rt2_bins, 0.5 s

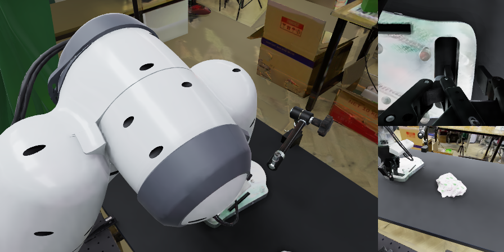R 412 113 20, -1 0 -100, -99 -14 1, 35. Camera 114 -258 817, 41 60 -68, 83 -56 0

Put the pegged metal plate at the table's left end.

0 128 129 128 128 128 128 150
